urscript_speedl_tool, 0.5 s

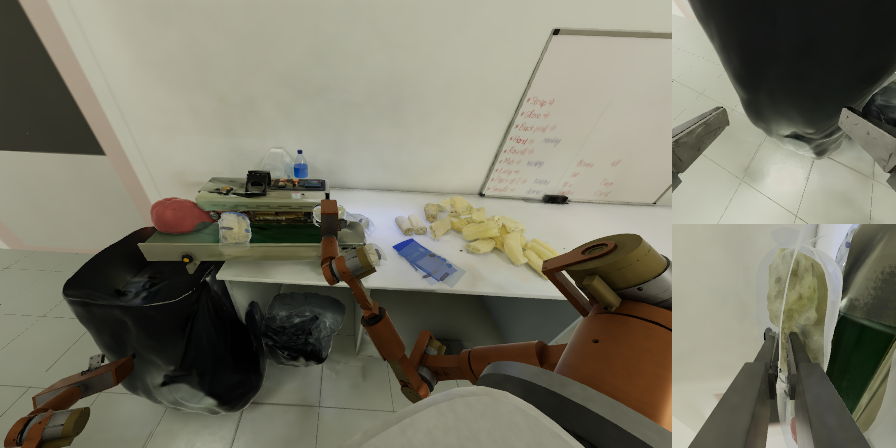R -14 373 593, -5 10 99, 0 99 -10, 4. L -673 775 314, -31 65 69, 92 0 40, 84. Base. Head -23 34. Camera 691, 2 57 82, 100 -3 0

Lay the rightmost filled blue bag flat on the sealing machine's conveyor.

speedl(in_tool([-0.277, 0.011, 0.004, 0.09, -0.15, -0.01]), a=5) # right
rq_move(255) # right
speedl(in_tool([0.000, 0.000, 0.000, 0.00, 0.00, 0.00]), a=5) # left
rq_move(0) # left
set_base([0.000, 0.000, 0.000])
set_head([-0.01, 0.00])
